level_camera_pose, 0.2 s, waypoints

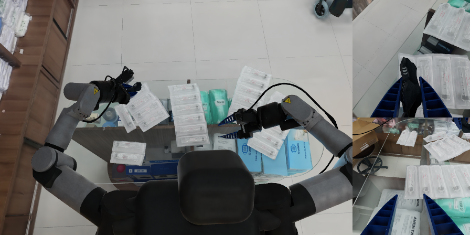R 201 1014 298, -81 57 -12, -15 0 99, 46. L -186 1045 491, 51 76 39, 61 -1 -79, 30. Camera 1134, 1 94 33, 100 -1 0
R550754324419557488485500599046 L453761373551576539561499421030

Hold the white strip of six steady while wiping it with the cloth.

R550753325418557488485500599046 L446762370548579538562499422024
